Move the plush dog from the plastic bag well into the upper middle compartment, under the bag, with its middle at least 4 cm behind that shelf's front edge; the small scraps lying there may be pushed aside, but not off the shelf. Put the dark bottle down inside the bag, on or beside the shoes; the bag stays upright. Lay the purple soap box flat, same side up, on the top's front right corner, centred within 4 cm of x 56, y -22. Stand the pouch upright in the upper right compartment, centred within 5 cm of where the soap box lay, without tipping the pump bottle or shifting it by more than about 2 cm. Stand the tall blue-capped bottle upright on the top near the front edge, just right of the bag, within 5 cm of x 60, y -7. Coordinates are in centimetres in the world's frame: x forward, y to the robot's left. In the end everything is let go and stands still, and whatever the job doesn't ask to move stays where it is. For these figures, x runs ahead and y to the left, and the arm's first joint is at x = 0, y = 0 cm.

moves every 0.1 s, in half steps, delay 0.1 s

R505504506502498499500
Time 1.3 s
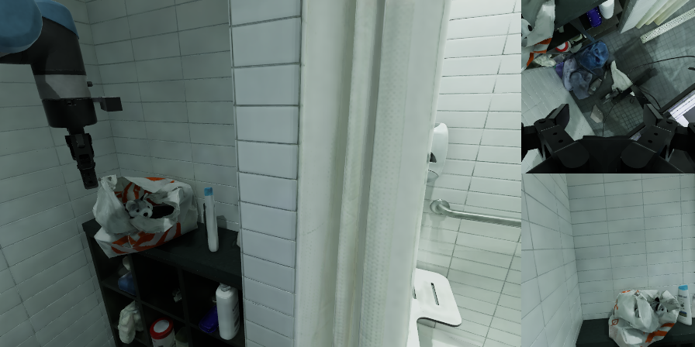C518 R415544366500600502562502422085

R510508511505494497500
R522516523512488497500
R530524530515482495500
R549538552527470492493
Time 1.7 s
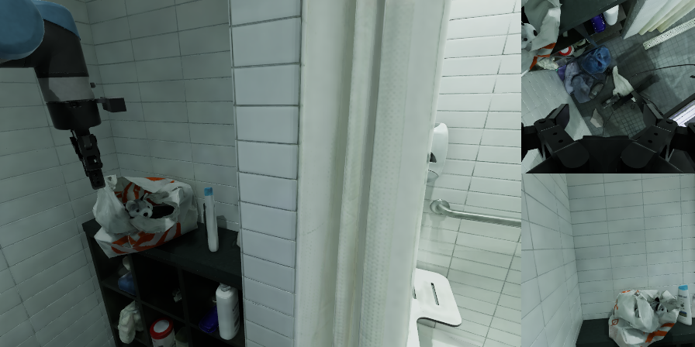C518 R418545369501600507566504425085

R563548568534460488493
R576558581542452485489
R579560584543450484500
R578562585545450483491
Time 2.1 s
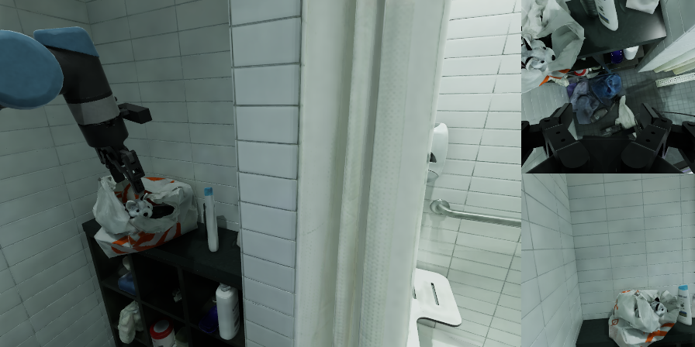C518 R429553381505595530583513446076

R578562585545448483500
R578562585545448483492
R578562585546448485500
R577562583544450486492
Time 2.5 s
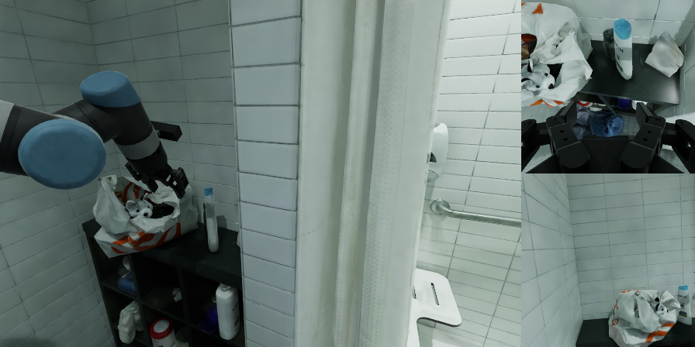C518 R444563397501582557597514479067

R574560582544450486495
R565554571538458487493
R556546562532464489500
R537532540521476492500
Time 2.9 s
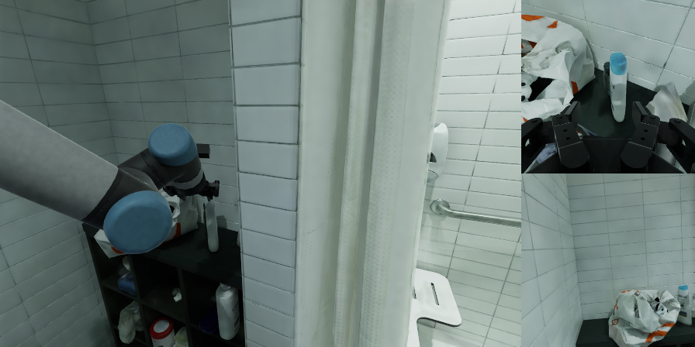C518 R457572412488565575599506511059

R526522527514482496500
R513512514507492497500
R511508510505494497500
R507506506
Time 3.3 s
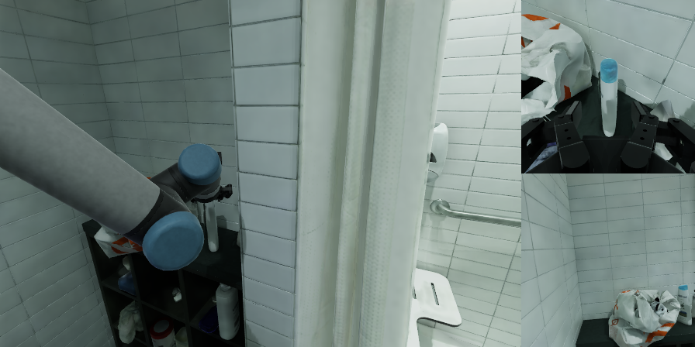C518 R461576417482559579598501521058

R507506506503496501500
R504506503
R501504502
hold
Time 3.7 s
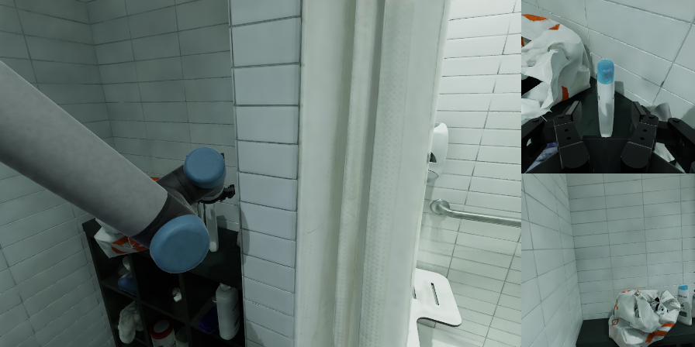C518 R462576418481557580597500523058

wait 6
R494512516500498500500
R491522533500496500500
R485538558
R482546570500496500500
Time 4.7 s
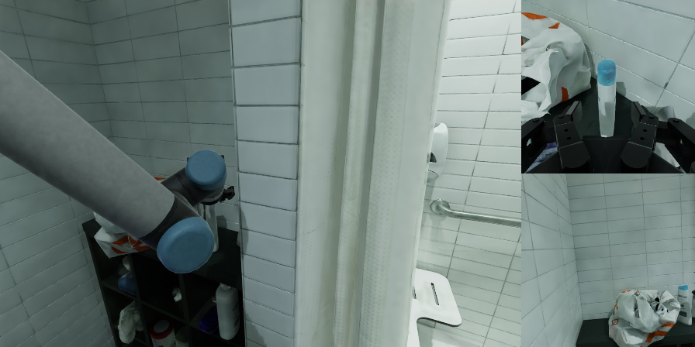C518 R461579421480557579597500525058

R482546566
R485536553
R490524536
R492518530
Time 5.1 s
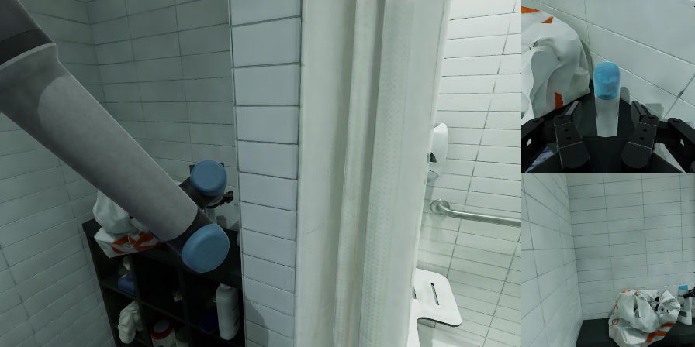C518 R458586432478557579597501526058

R497510517500500500460
R500502509500500500460
R501498502500500500460
R501498502502500499460
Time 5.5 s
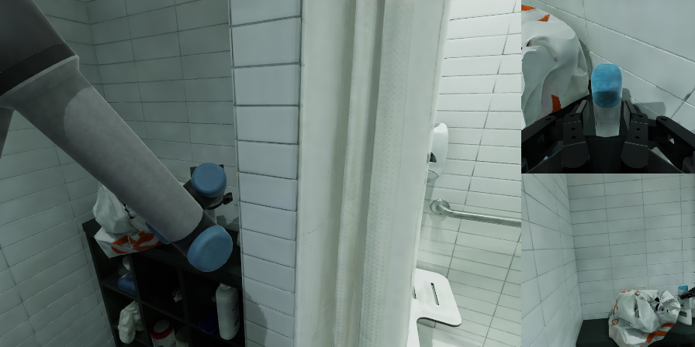C518 R458589434478558579597501526035

R501496502501500497471
R501498502501500497471
R500498500500500500472
R499482498
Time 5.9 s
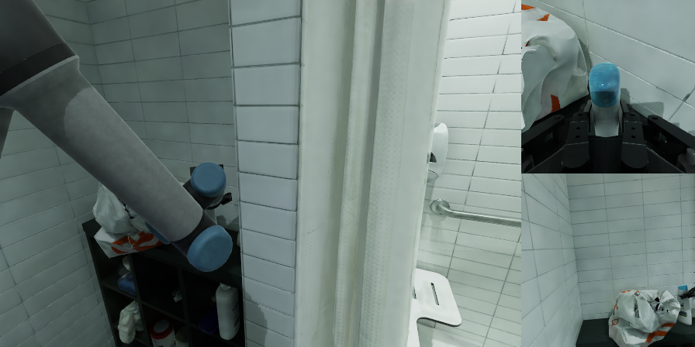C518 R458588435479558579597500526029

R497468495
R498460492
R498466492
R499478494
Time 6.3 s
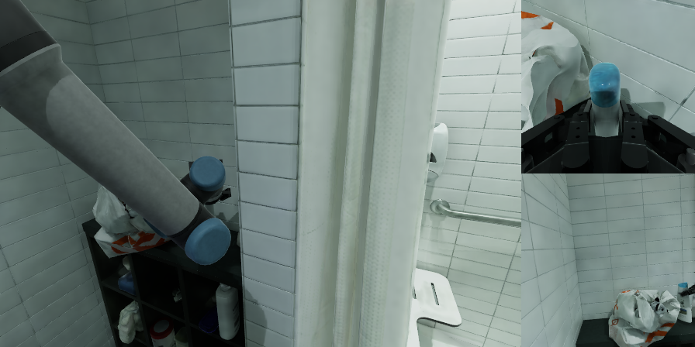C518 R457584434478557579597501526029

R499490498
hold
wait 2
R492498488
R483498477
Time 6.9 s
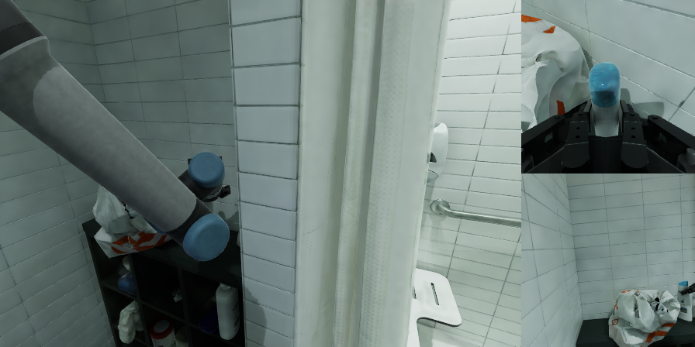C518 R457582433478557579597501526029

R463500460499504498490
R454500453499506498490
R450508459500510500490
R455512475500510500490
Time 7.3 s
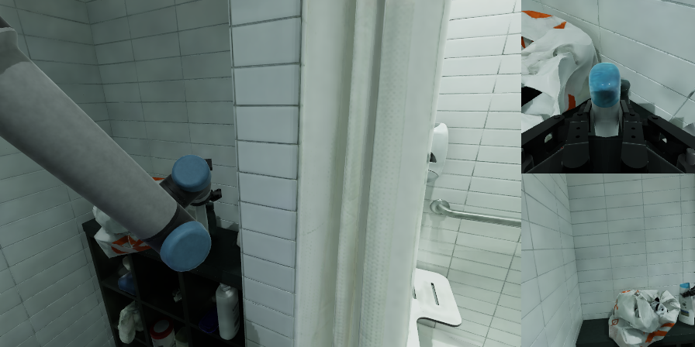C518 R451583427481558579597500524029

R471522489500508500490
R484526494
R496526500
R497524499
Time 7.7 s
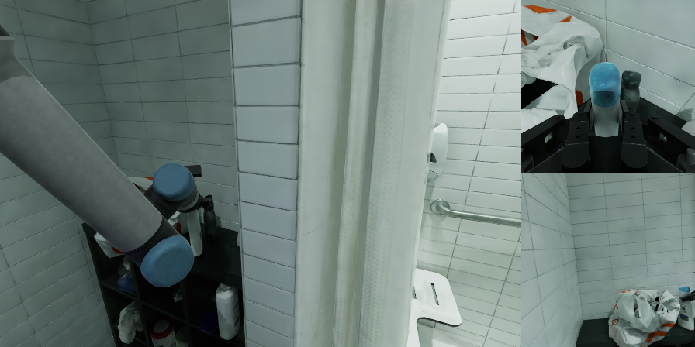C518 R446586424484558580598500520029

R498516501
R497510499
hold
hold
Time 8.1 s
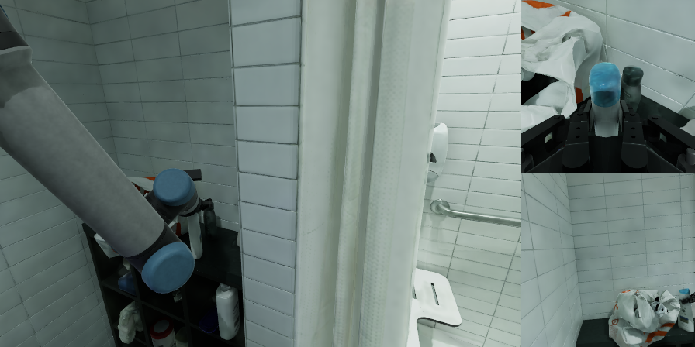C518 R446588424484558580598500520029

hold
R500502500500500500516
R500500500500500500516
R500500500500500500516
R500500500500500500510
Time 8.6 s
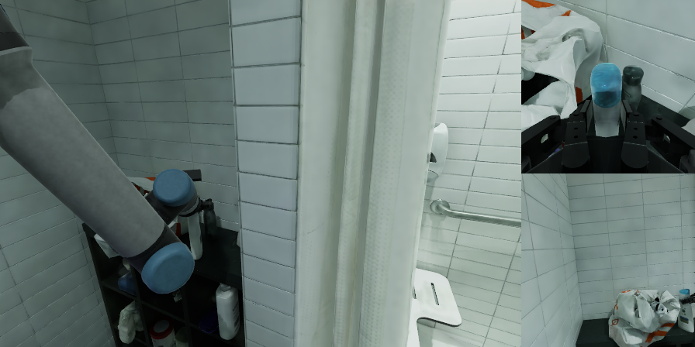C518 R446588424484558580598500520039

hold
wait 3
R502490486
R505482473
R511460444
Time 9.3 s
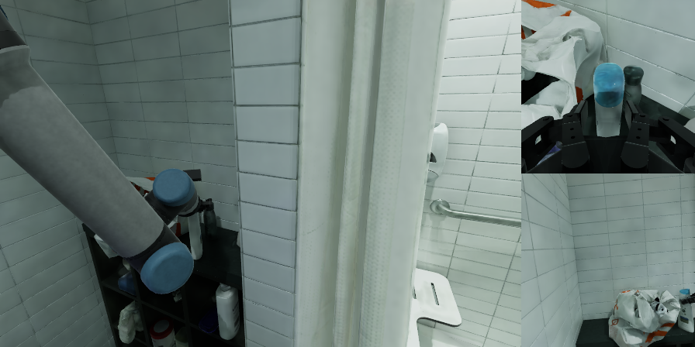C518 R446588423484558580598500520045

R515448429
R506440420502498499500
R495444429
R455454446503490501516
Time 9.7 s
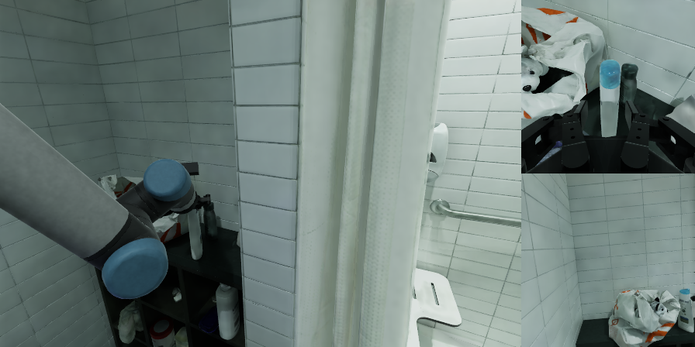C518 R447579411483558580598501520045

R426462460503486501516
R390472477505476502530
R377478483507472501517
R382500513510464502519
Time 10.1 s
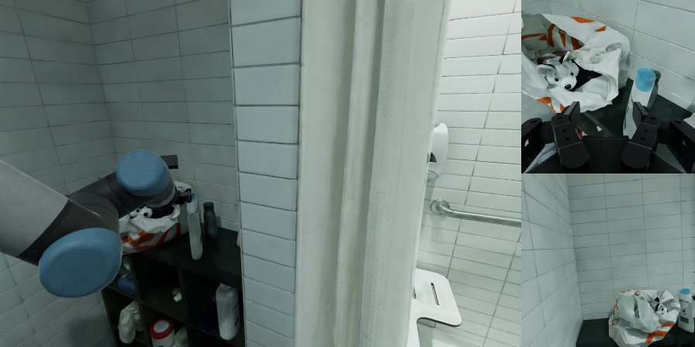C518 R433573404474556579595501530067

R399520534511460504507
R428538554511460506505
R446538554511464504500
R469530543508476503500
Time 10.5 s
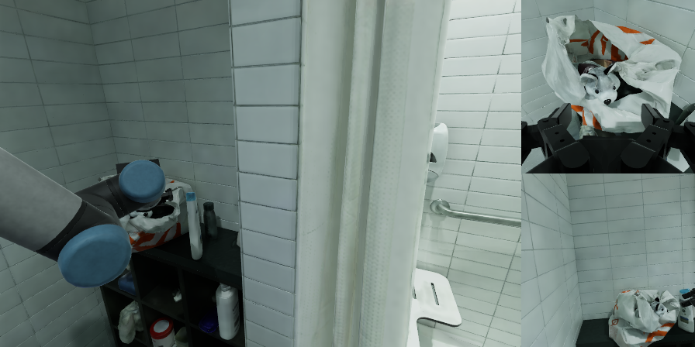C518 R416576410455550574586501552080

R479520530505484502500
R491506513503492501500
R496502506
hold
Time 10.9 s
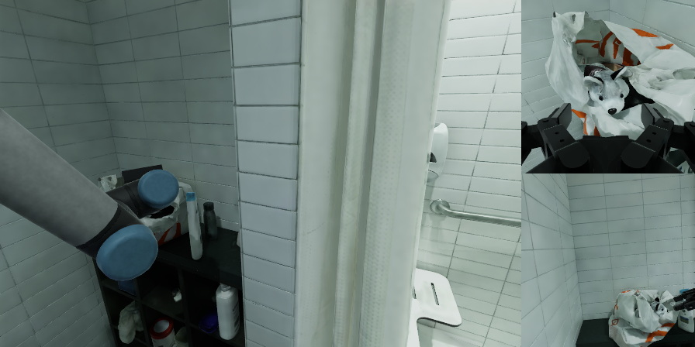C518 R413580415447547571580500560080

hold
hold
R492508515
R481518529
R464532550500498500500
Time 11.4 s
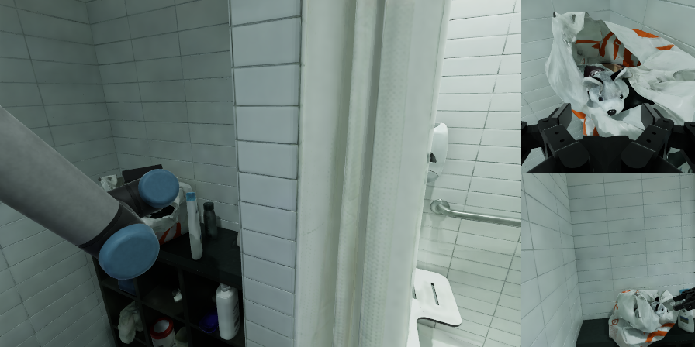C518 R412581416447547571580500560080

R455540559
R456538556
R464532546
R477522531
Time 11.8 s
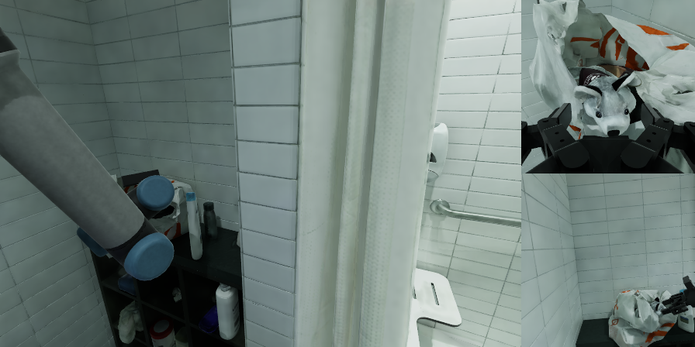C518 R405587426446547570579500561080

R481518525
R491510513498500501460
R496504506498500501460
R501500502500500500460
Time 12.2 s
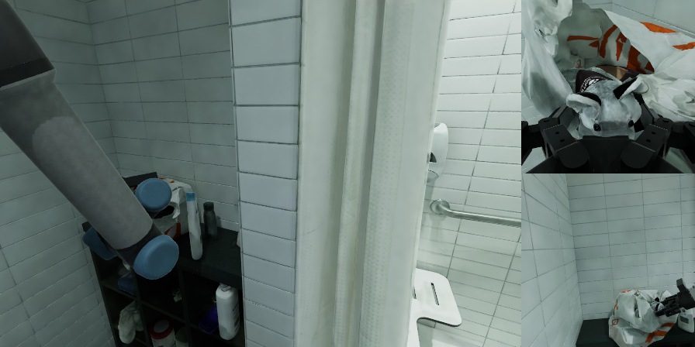C518 R402590430446547570579500561072

R501500502500500500460
R501500502500500500460
R500500500500500500460
R500498500502500499460
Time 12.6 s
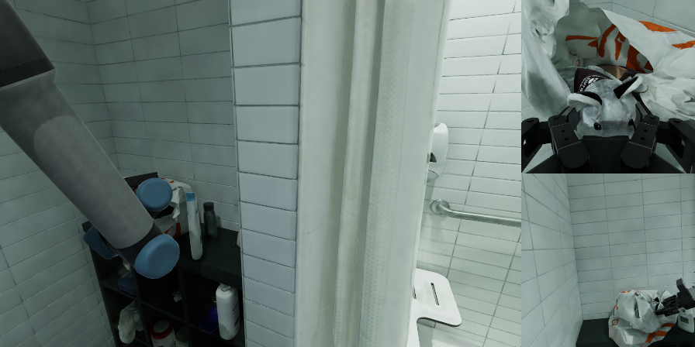C518 R402590430446547570579501561059

R500500500500500500460
R511490504
R520482506
R531470523502516499490
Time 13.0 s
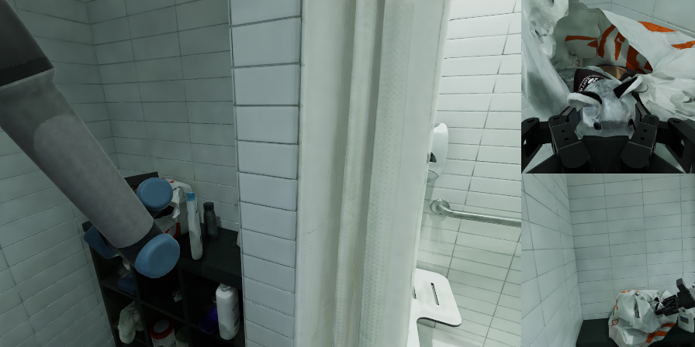C518 R402589430446547570579501561059

R534468535502530499490
R532462545502540499490
R529460542500538500490
R516440525500524500490
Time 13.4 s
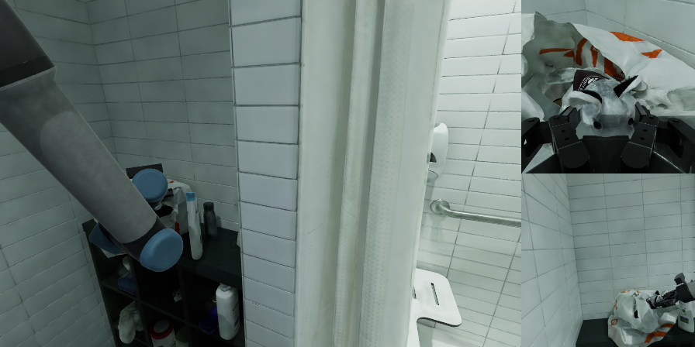C518 R408583436459547578589500546058

R508422512500510500490
R501412502
R501422502
R500446500
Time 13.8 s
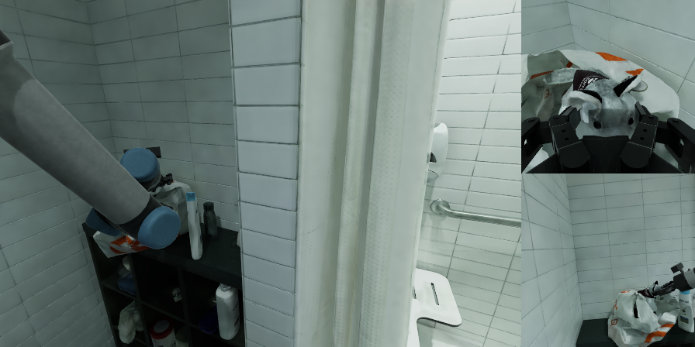C518 R410571438465547581592501540058

R500462500
R500482500
R501488502
R501496502
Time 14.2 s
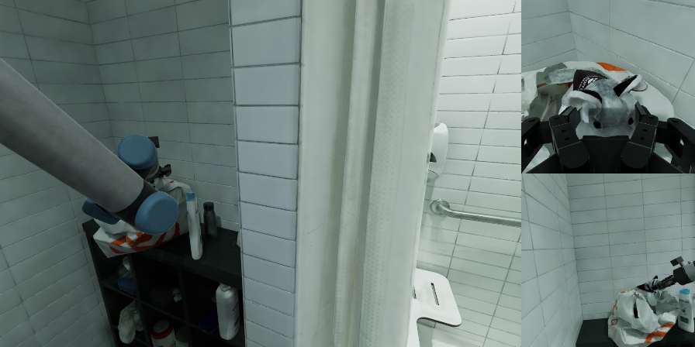C518 R410565438465547581592501540058

R501496502
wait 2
R504484489497504499490
R509472481495510498490
R513446458490520498490
R518434445487526495490
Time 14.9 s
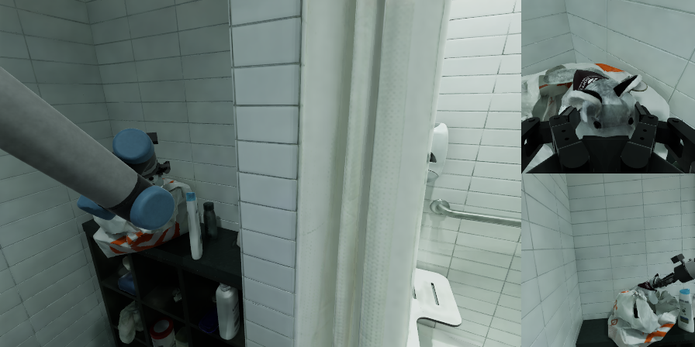C518 R411562436468549581593500536058

R509432412478530495490
R500444392471530494490
R483464366461528496490
R474476360456526496490
